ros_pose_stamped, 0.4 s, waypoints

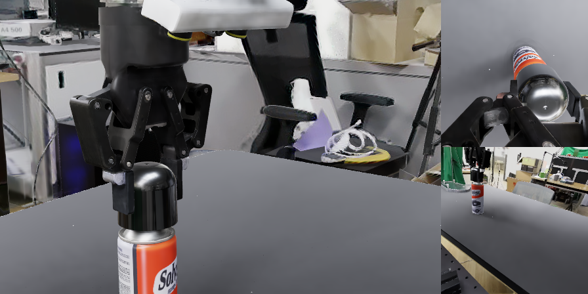R 380 150 177, -2 1 -100, 2 100 1, 52. Camera -45 533 355, 65 -73 -23, -75 -67 0
pose: {position: {x: 0.3804, y: 0.1502, z: 0.1769}, orientation: {x: -0.008, y: -1.000, z: -0.007, w: 0.010}}
gripper: {position: 0.0517}

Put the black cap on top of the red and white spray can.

pose: {position: {x: 0.3824, y: 0.1498, z: 0.1519}, orientation: {x: -0.008, y: -1.000, z: 0.002, w: 0.000}}
gripper: {position: 0.0121}
